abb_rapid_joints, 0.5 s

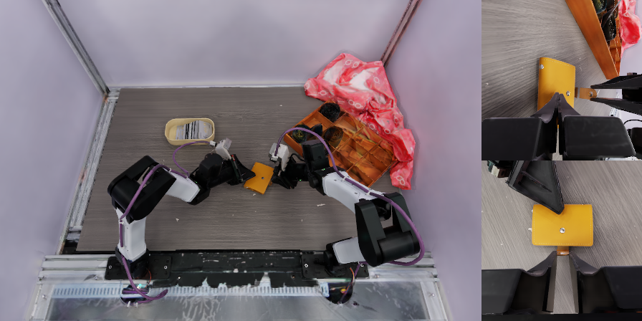R joints 15 81 36 -4 -39 -36, 281 -135 62, 33 74 -58, 92 -40 0, 20. L joints -42 114 43 48 11 -52, 312 -54 37, 54 -75 -38, -25 -58 78, 0. Camera -158 -29 966, 49 1 -87, -1 -100 -2
T_ROB_R: MoveAbsJ [15.0,80.7,35.9,-3.9,-39.3,-36.2], vmax, fine, tool0;
T_ROB_R: g_MoveTo 20.1;
T_ROB_L: MoveAbsJ [-41.7,113.7,43.1,47.5,11.3,-51.9], vmax, fine, tool0;
T_ROB_L: g_MoveTo 0.0;

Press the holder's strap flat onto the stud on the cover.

T_ROB_R: MoveAbsJ [18.9,85.3,38.8,-0.3,-36.4,-31.8], vmax, fine, tool0;
T_ROB_R: g_MoveTo 18.7;
T_ROB_L: MoveAbsJ [-41.5,114.0,43.2,45.1,11.2,-51.2], vmax, fine, tool0;
